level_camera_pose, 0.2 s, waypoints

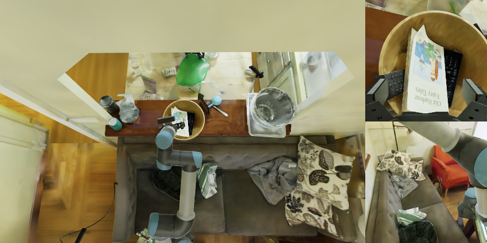R -54 1257 328, 12 86 50, 97 -21 13, 85. Camera 2268, 0 96 27, 100 0 0
R487814332512586550597479513085

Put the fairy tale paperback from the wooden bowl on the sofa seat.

R487827339512586550597479513085
